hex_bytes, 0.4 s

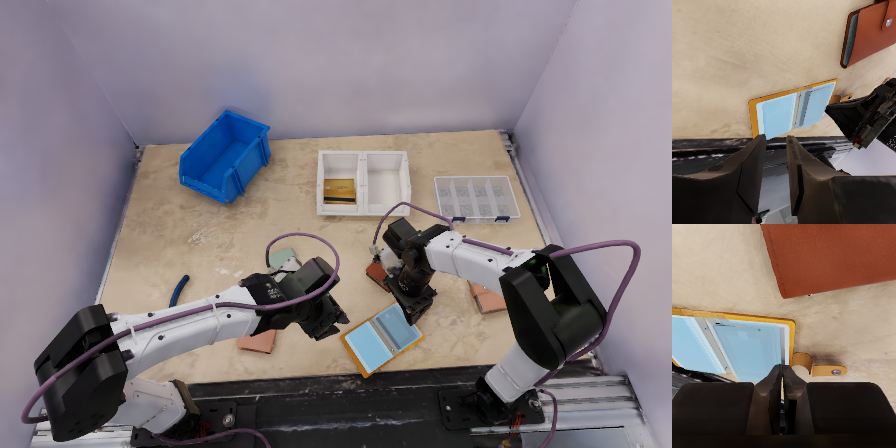R 159 844 287, -12 99 -10, 83 16 53, 0. L -3 780 256, 35 89 29, 71 -45 54, 21. Camera 864, -1 84 54, 100 1 0

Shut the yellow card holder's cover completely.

800800800800800800FFF73E77989F8357CA861BBE
